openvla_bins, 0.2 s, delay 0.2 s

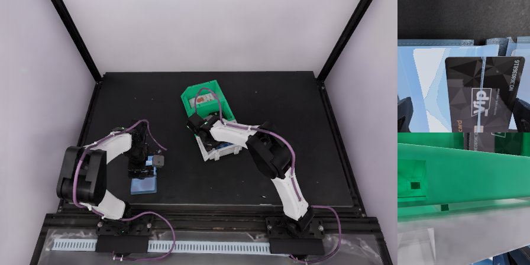R 85 32 1074, 27 10 96, 87 -44 -20, 59. L -230 141 1020, 2 52 85, 5 85 -52, 86. Camera 970, -2 -51 -86

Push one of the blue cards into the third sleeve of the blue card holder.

128 128 128 128 128 128 175 128 128 128 128 128 128 255
